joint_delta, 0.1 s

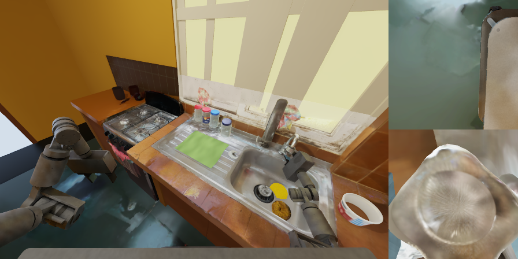R joints 124 -93 112 49 -36 -1 -54, 624 -582 196, 95 -25 -16, -9 28 -96, 40. L joints -128 -79 115 -112 -39 139 -44, 402 401 292, -2 -2 -100, -2 -100 2, 82. Torso joints 59. Base. Camera 71 1 809, 80 0 -60, 0 -100 0

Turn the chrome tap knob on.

R500500500500500500500497 B500500500
